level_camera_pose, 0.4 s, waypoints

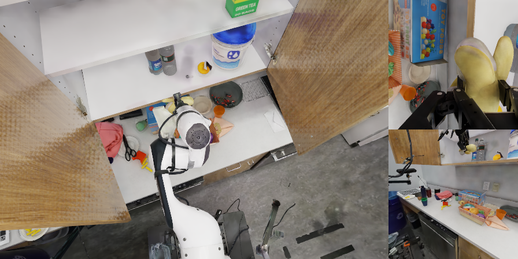R -68 759 440, -23 68 69, -25 -73 64, 44. Camera 1356, 0 92 39, 100 0 0
R483690360477568569475427564044

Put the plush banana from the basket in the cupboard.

R472691386474567570477426563003
